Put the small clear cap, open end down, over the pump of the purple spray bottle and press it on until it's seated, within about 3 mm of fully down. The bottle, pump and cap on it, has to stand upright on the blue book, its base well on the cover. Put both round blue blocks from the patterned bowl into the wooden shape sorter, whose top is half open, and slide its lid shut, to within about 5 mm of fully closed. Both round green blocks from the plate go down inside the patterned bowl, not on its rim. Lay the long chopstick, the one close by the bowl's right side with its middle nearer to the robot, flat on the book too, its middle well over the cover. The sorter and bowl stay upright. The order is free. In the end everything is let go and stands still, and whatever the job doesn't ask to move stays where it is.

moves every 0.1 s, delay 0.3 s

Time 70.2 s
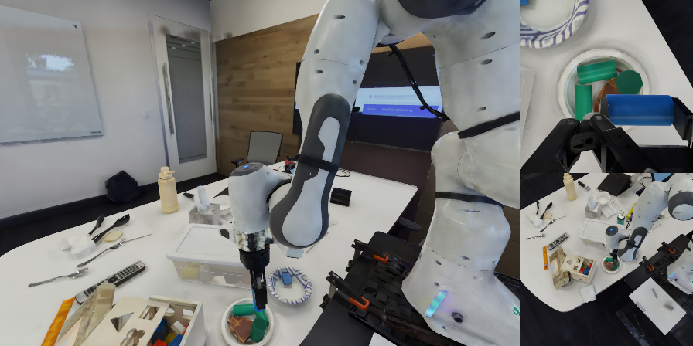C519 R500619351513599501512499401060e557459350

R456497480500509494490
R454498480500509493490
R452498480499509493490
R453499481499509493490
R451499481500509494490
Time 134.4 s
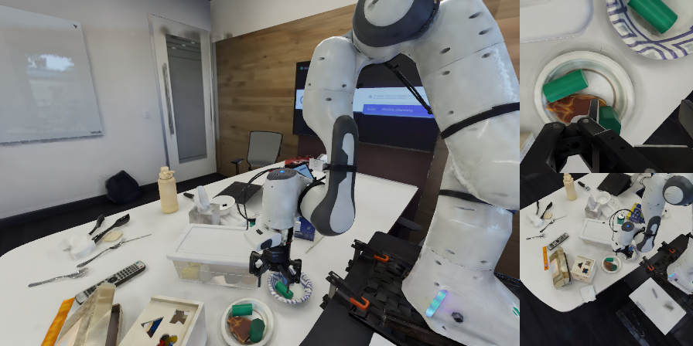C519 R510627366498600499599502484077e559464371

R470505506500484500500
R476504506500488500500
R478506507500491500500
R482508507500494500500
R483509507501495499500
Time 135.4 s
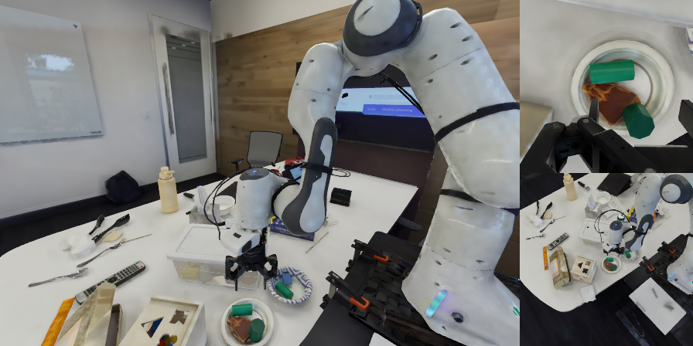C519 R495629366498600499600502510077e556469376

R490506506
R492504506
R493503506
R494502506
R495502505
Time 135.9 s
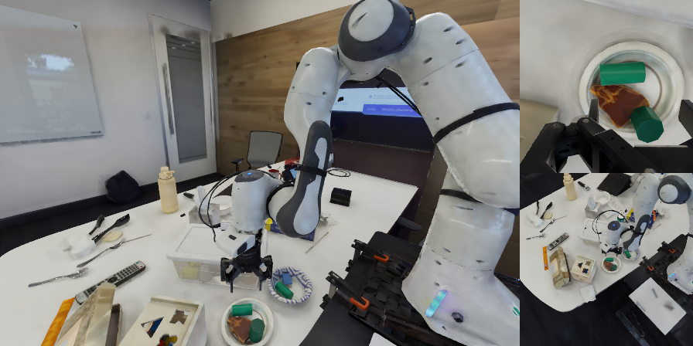C519 R493630366498600499599502512077e554471377

R497502504
R499501502
hold
hold
hold
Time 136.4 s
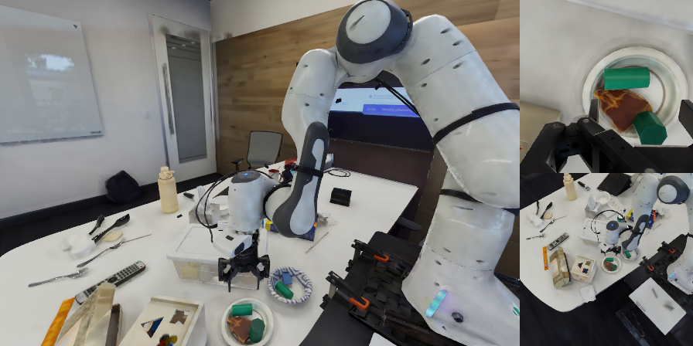C519 R491631367498600500599502514077e554472377

hold
hold
hold
hold
hold
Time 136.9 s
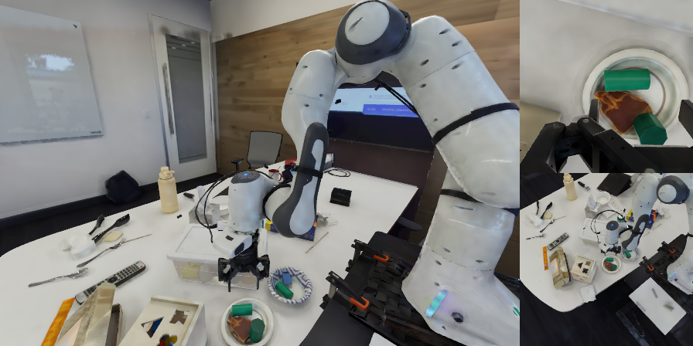C519 R491631368498600500599502514077e554473378

R500507500500499499500
R499513501500497499500
R498523503500494499500
R495531505500492499500
R494535506500494499500
R493535505500495499500
R493531503500496500500
R492525502500497501500
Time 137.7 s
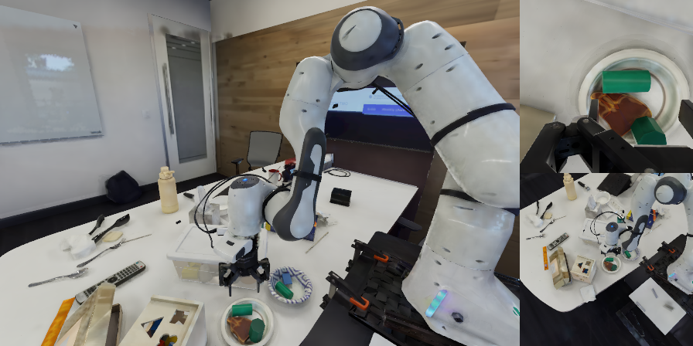C519 R492636368500600500598500518077e551476380

R492520502501497502500
R492516502501498502500
R493514502
R493512501
R494512501
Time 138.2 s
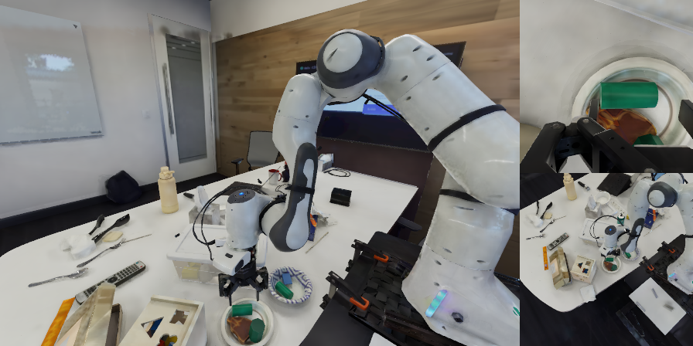C519 R491645368502600500598499521077e547483381

R495512501
R496510501
R495508501
R495505501
R494504501
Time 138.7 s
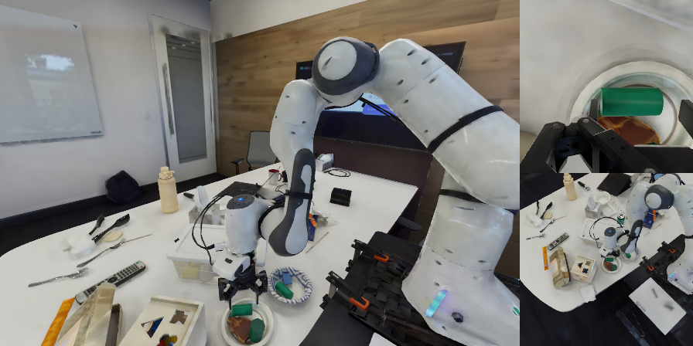C519 R491648368502600500598498521077e545486381

R494503501
R495502501
R496502500
R498502500
hold
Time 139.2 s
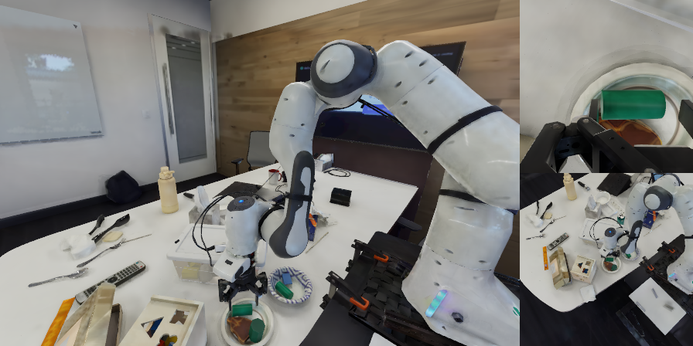C519 R491649369501600500598499521077e544487380

hold
hold
hold
hold
hold
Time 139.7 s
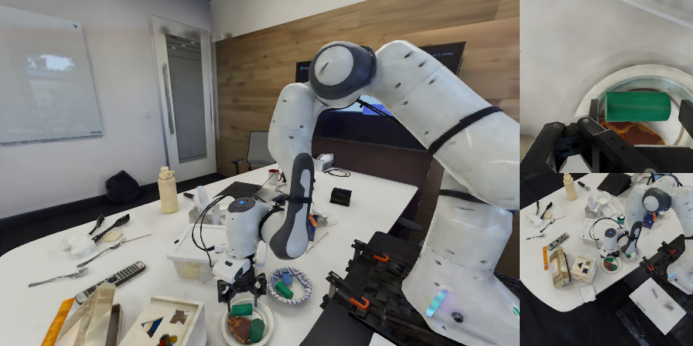C519 R490650369500600500598500521077e543487379

R500499500499500500460
R500499500499500500460
R500499500499500500460
R500499499499500500460
R500499499499500500460
R500499499499499500460
R501500499500499500460
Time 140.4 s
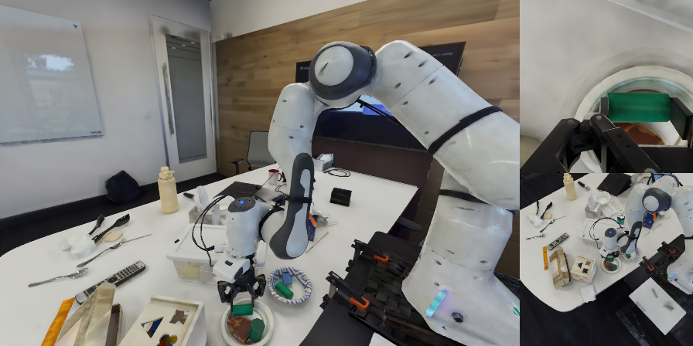C519 R490650369500600500598500521060e543487379

hold
hold
hold
hold
R500491499
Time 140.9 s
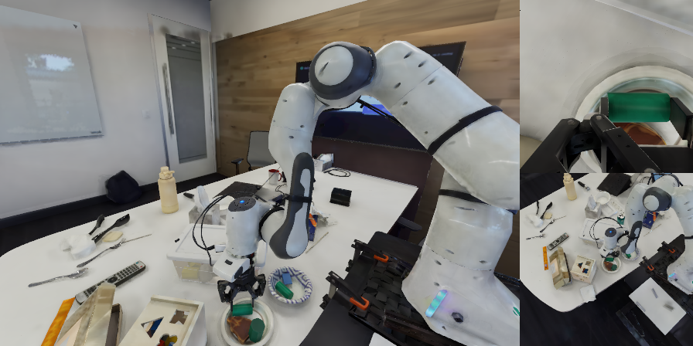C519 R490650369499600500598501521060e544487380

R500482499
R501470500
R502459502
R514457504501507498490
R526459504502514497490
R534466503503521495490
R536472500503526495490
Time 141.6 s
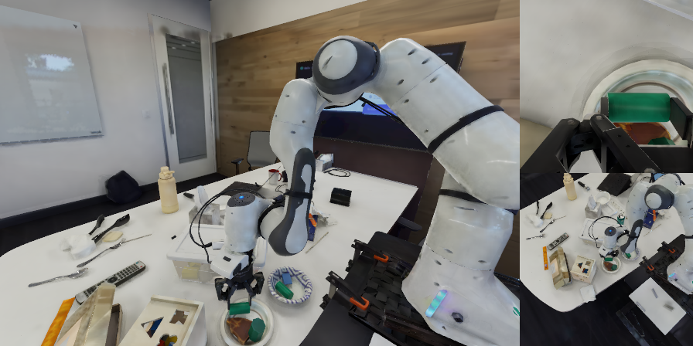C519 R488643368497600499598503522060e546483380

R535475499503529495490
R534478501504530495490
R532479502505530496490
R531479501505531496490
R530479501505531497490
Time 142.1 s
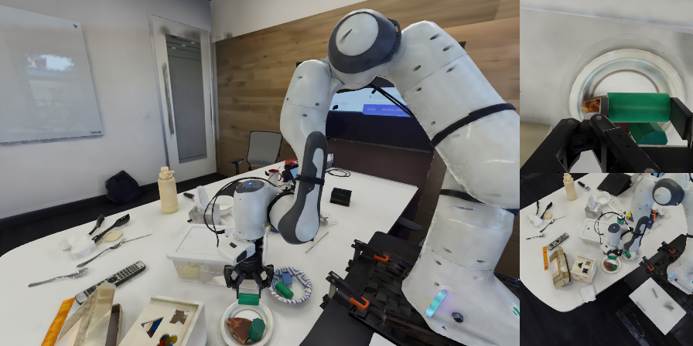C519 R497636367501600500600499496060e552474377

R529479501504531498490
R529479502504531498490
R529480503504531498490
R528481504504531498490
R528482505504531499490
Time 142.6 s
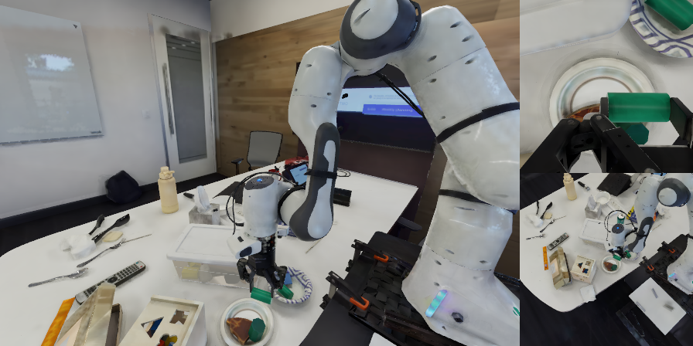C519 R507632367506600503593495463060e554468372

R528483506504531499490
R528485508504531499490
R526487511504531499490
R525489513504531499490
R523492516504531499490
